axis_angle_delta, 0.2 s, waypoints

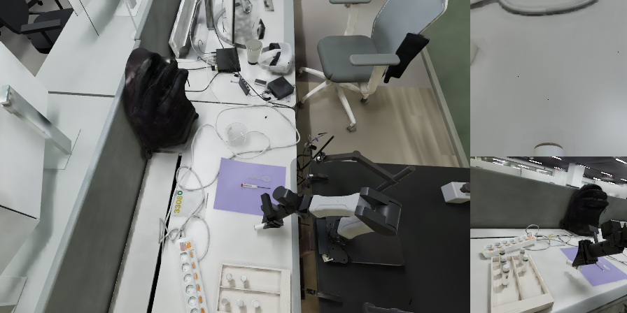R 296 -29 59, 71 30 -64, 19 -95 -24, 20. Camera 415 208 1155, 2 -45 -89, -100 -6 0

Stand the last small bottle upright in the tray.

position: 0.6 4.1 3.7; rotation: 0.66 0.68 -0.33 19.7; gripper: 0.0
